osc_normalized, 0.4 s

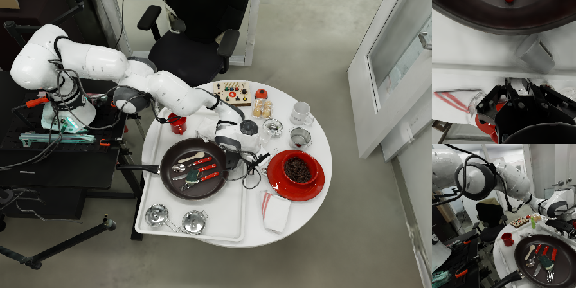R 753 -161 13, 12 -3 -99, 4 100 -3, 39. Camera 593 -792 1284, 0 52 -85, 100 0 0

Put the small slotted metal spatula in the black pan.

[0.075, -0.022, 0.019, -0.011, -0.103, 0.006, 0.42]
